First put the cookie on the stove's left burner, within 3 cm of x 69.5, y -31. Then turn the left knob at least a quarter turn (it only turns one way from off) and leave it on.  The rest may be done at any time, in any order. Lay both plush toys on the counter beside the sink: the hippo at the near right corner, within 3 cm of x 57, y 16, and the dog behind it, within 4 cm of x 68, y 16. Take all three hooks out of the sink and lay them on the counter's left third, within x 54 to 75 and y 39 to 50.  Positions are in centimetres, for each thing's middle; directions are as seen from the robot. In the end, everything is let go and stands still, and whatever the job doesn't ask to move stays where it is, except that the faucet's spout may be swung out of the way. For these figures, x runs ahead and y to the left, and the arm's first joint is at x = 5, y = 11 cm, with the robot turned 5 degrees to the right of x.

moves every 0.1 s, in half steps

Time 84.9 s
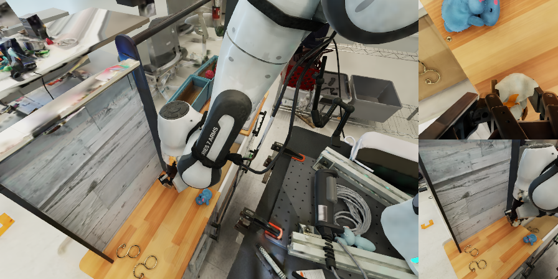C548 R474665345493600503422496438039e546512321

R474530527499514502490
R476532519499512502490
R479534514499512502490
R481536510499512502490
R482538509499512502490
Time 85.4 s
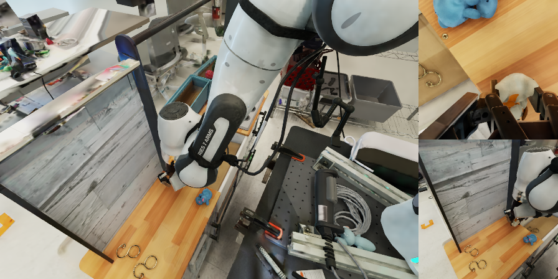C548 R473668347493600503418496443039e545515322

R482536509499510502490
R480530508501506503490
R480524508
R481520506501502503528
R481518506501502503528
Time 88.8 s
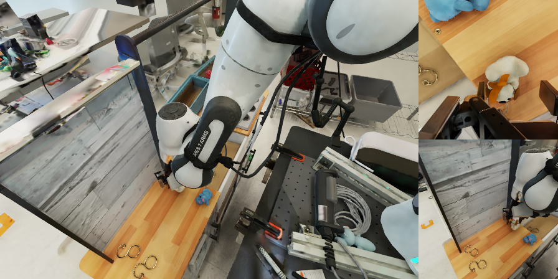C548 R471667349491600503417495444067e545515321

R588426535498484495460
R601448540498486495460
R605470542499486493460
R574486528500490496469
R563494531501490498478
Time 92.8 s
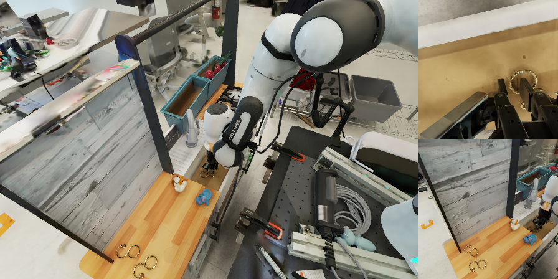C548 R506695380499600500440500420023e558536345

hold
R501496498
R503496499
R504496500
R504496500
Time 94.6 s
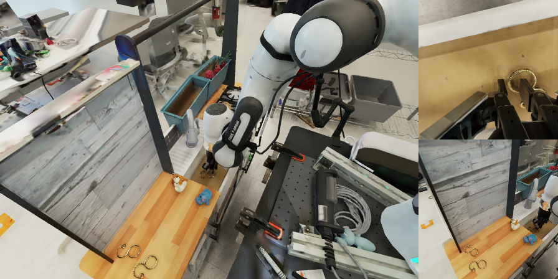C548 R505695379499600501439500421023e557535345

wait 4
R496500500
R493500501
R493506501
R495512502
R495514502
R496520503
R496526503
R496524503
R494524503
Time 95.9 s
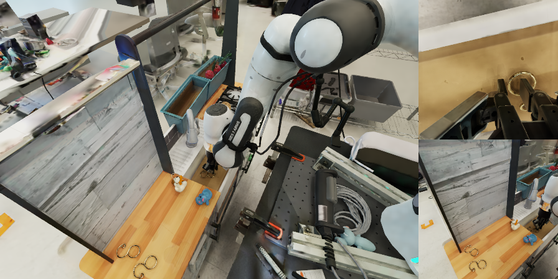C548 R506695379500600500439500421023e557536345

R493520505
R492518507
R492518507
R492518507
R492516507
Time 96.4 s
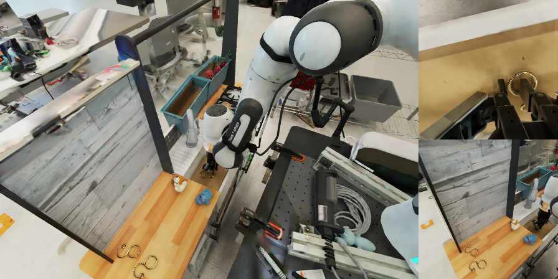C548 R506697379499600501439500421023e557537345

R494514503
R496508503
hold
hold
R502502496
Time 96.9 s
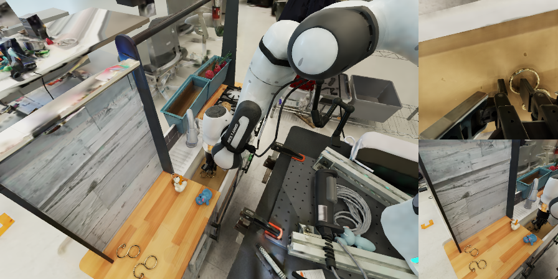C548 R504698380499600501439500421023e557538345

R504502497
R504502497
R504502497
R504502497
R504502497498498499477
R504502497498498499477
R503502495498500499480
R503502495498500499489
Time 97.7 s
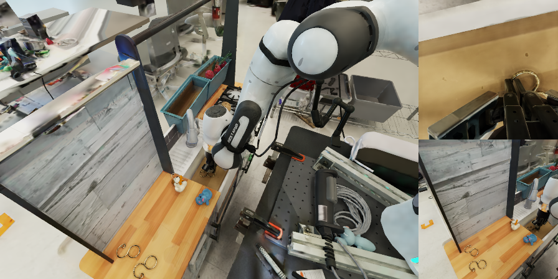C548 R505698380499600501440500420006e557539345

R501500494498500499494
R501500494498500499494
R502500496498500499494
R502500496
hold
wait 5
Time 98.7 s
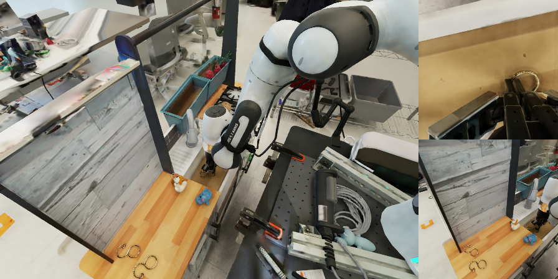C548 R504698380499600500440500420006e558538345

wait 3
R504476497500496500494
R507452495500492500494
R507408486500484500494
R508364481501478503494
R500330466500472504494
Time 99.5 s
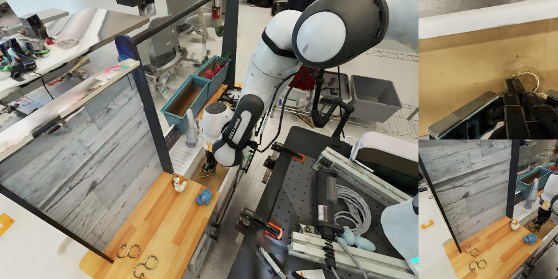C548 R504691378498600499446499416006e558532345

R503356472501478503494
R506354458501476503494
R502366433501472503494
R491366407500466504494
R484386399502468505494
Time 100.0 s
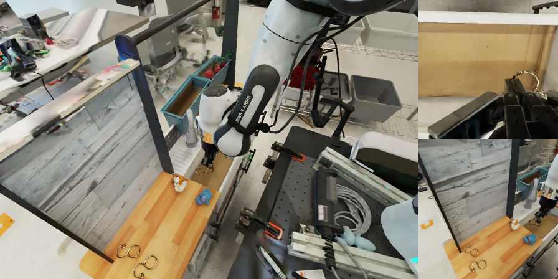C548 R501671367496600497462496408006e561513342

R480406401503472504494
R480426410504474505494
R485446438505482503494
R480458440504484505494
R474464439506484506494
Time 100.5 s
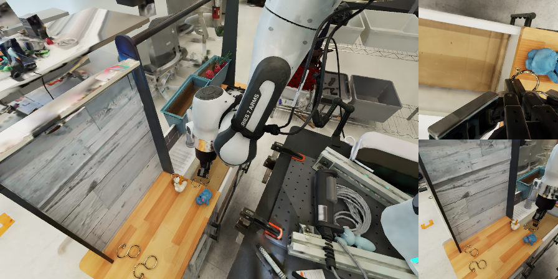C548 R497663350497600495476494403006e560505336

R468468429506482506494
R471470444505486507494
R466470441505488507494
R462470439504488509494
R458470430506486510494
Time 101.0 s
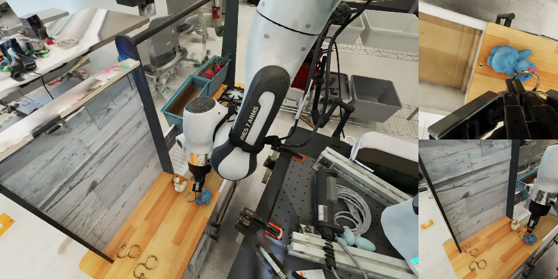C548 R492663337497600494486493401006e556504331

R465472446507490508494
R464472440507490508494
R461474436506492510494
R456474429506490510494
R463474446504494509494
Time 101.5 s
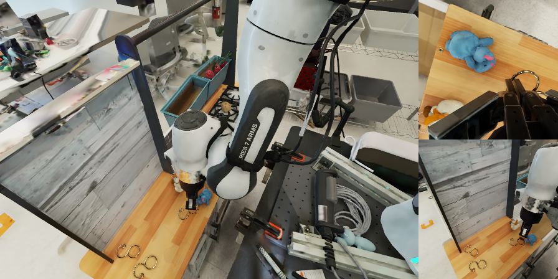C548 R486662323496600494497493400006e552504324

R461476441504492509494
R456476438504492509494
R450478428504490509494
R455478444504494509494
R452482441504494509494
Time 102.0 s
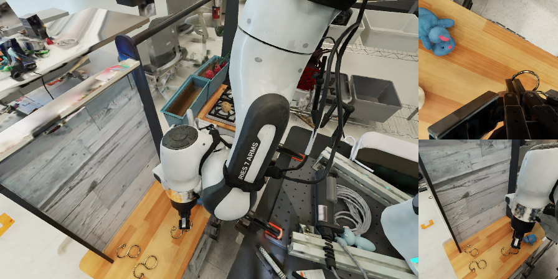C548 R482661311496600493505493400006e549504319

R451488438504494509494
R445492428504494509494
R453494443503496506494
R451502438503494506494
R450508437503490506494
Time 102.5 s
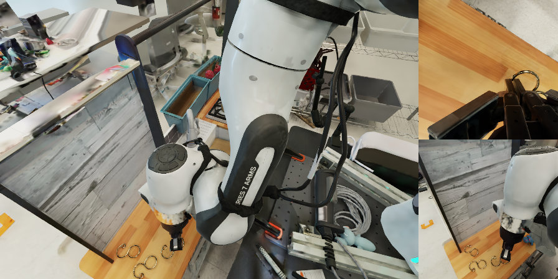C548 R476662297494600492513493401006e545506312

R448512432502488508494
R455510444503492506494
R458518455503494506494
R462522469503496506494
R466526475503496506494
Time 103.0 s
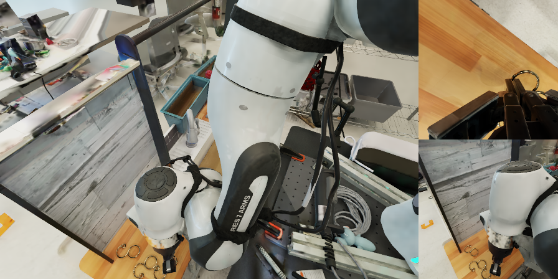C548 R472666286494599491520493402006e542511307

R467524480503496506494
R467520485503498506494
R469510490503500506494
R472508497503500506494
R475506500504500505494
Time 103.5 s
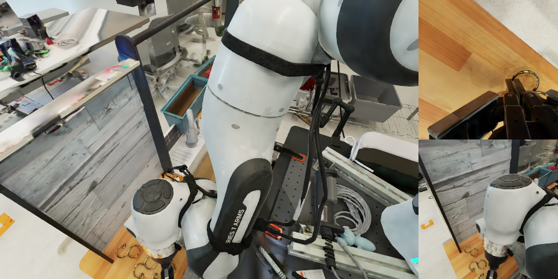C548 R470671283494599491522492403006e540516306

R478508502504500505494
R478510502504502505494
R480510503506500506494
R480504503506500506494
R479498505505500507494
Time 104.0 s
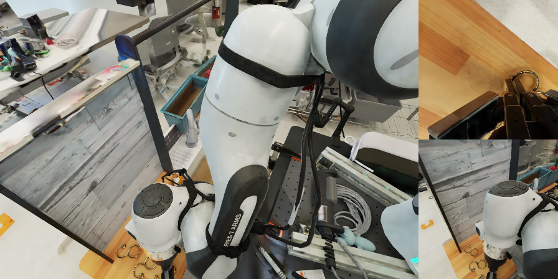C548 R470674283494599491522492403006e539519306

R479494505505502507517
R481494506505502507517
R481494506505502507516
R479492505505502507507
R480492503503502506500
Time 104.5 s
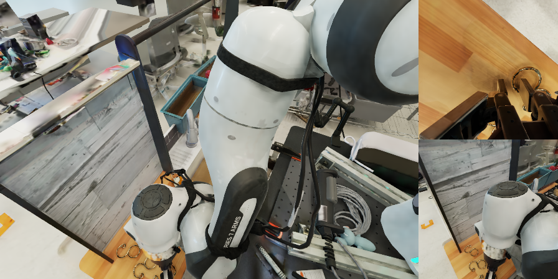C548 R469674283493599492523494403023e538519305

R486492501
R493494501
R499496502
R501496503
R504496502
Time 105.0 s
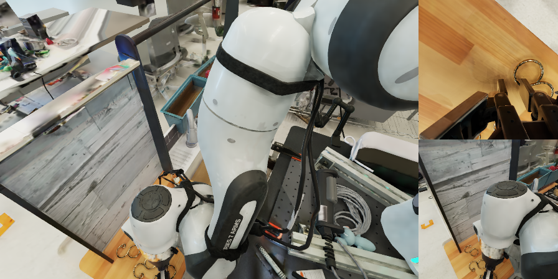C548 R467673283491599493522495403023e538519304

R504496500
R504496500
R504496500
R504496500
R504496500
R504496500
R504498500
R504498500
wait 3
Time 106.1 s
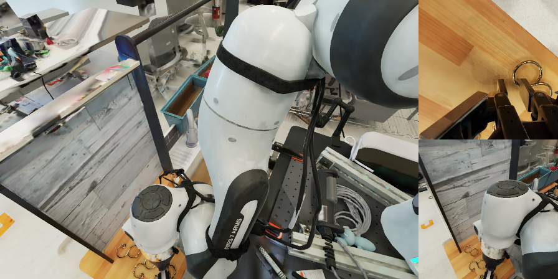C548 R468673283491599493522495403023e539518304

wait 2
R503476504501508498500
R506454506502518496500
R511418531504528493540
R518392552505536491540
R523378580504536488540
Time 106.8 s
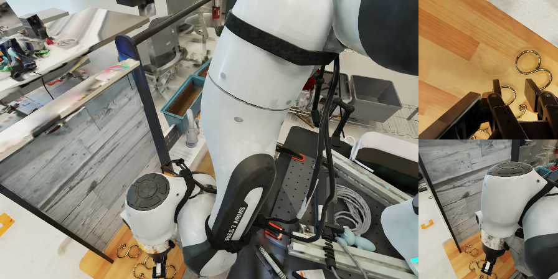C548 R467665286491599494511496401035e540512304

R528372596505534487540
R531376604502532488540
R532382603502528488537
R530390597499528488528
R527396591499528488519
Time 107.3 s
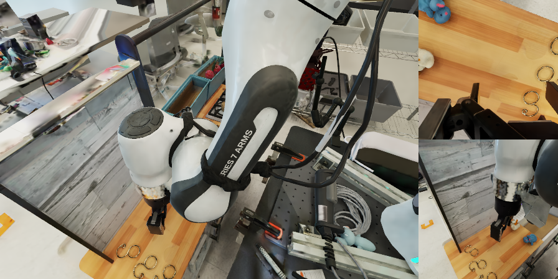C548 R470641310496600500489500401083e552493310

R522414570498524490510
R517428554498520492500
R513456523497512494500
R509478500496506495500
R507494488494502494500
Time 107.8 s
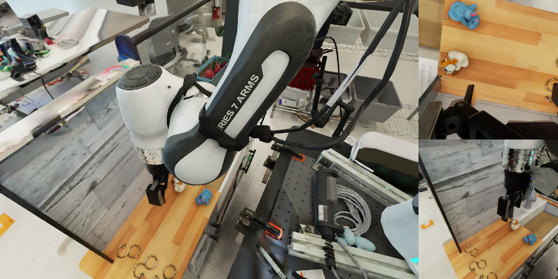C548 R472631321498600502479502402089e558486312

R504500484494502494500
R501500485495500497500
R498498487
R497498489
R498500495
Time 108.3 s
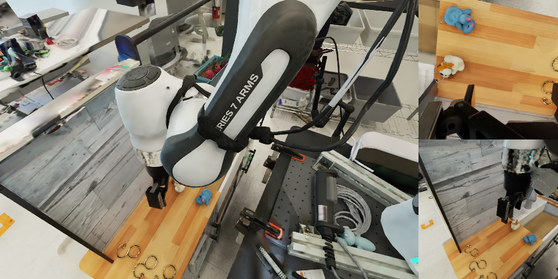C548 R473631319499600500478500403089e558486311

hold
R496500503
R496500503
R495500502
R496500500
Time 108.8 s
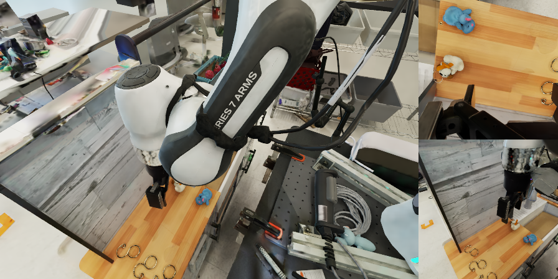C548 R473630319500600500479500402089e558486312

hold
hold
hold
hold
hold
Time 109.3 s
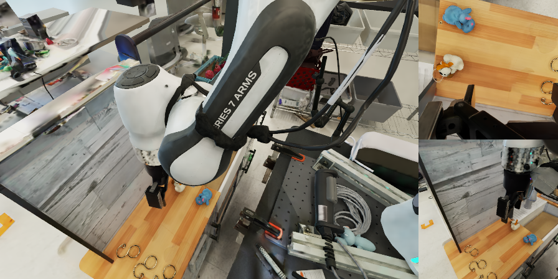C548 R472630319499600500479500402089e558486312

hold
hold
hold
hold
hold
